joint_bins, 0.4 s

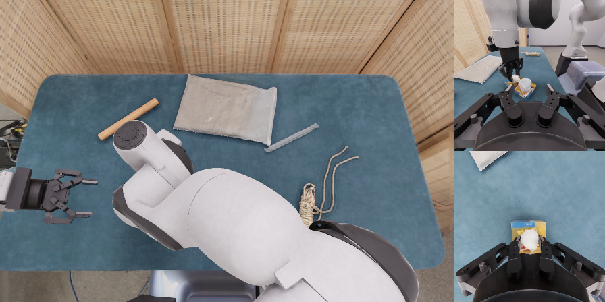R joints 30 37 16 -104 -15 139 39, 459 206 58, 0 0 -100, -50 -87 0, 37. L joints 63 17 -18 -134 -41 97 109, 361 366 159, 9 -91 -41, -99 -10 0, 72. Camera 263 -6 860, 36 3 -93, 10 -100 0

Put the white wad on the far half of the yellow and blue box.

125 120 132 128 131 118 126 162 128 128 128 128 128 128 128 217
